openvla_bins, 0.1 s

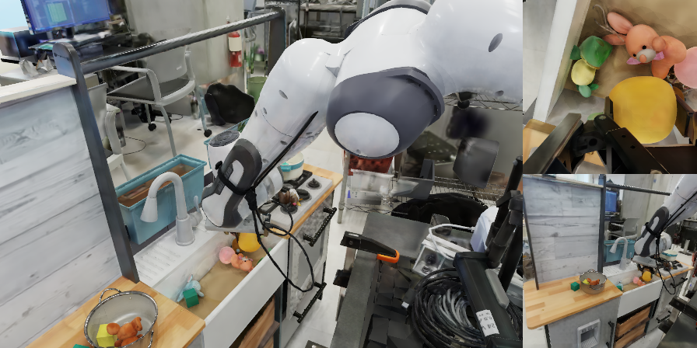R -34 178 1005, 15 75 65, -97 0 22, 55. Camera 635, 0 -87 -50

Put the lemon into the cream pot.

129 113 123 129 123 123 42
